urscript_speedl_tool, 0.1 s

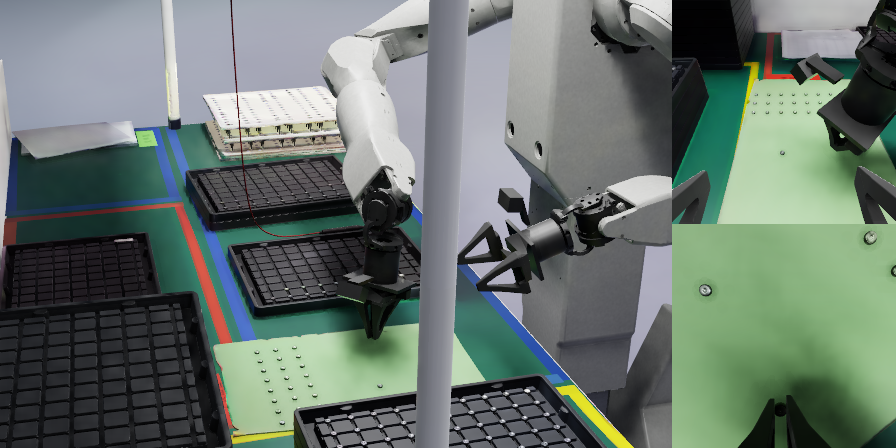R 62 836 1535, -10 98 -16, -85 0 53, 8. L 212 701 1482, -92 32 -22, -23 0 97, 89. Camera 891, 0 39 92, 100 0 0

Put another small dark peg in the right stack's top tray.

speedl(in_tool([-0.111, 0.105, -0.027, 0.03, -0.01, 0.00]), a=5) # right
rq_move(247) # right
speedl(in_tool([0.000, 0.000, 0.000, 0.00, 0.00, 0.00]), a=5) # left
rq_move(3) # left
